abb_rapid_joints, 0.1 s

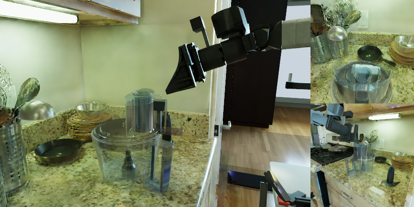R joints -14 78 72 -15 -20 -8, 419 -53 273, 93 11 -34, 12 -99 0, 74. Camera 233 528 378, 37 -90 -24, -93 -38 0
MoveAbsJ [-14.3,77.8,71.7,-15.0,-19.8,-7.8], vmax, fine, tool0;
g_MoveTo 74.0;

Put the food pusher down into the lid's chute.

MoveAbsJ [-15.6,74.8,71.3,-21.0,-20.7,-9.3], vmax, fine, tool0;
g_MoveTo 73.6;
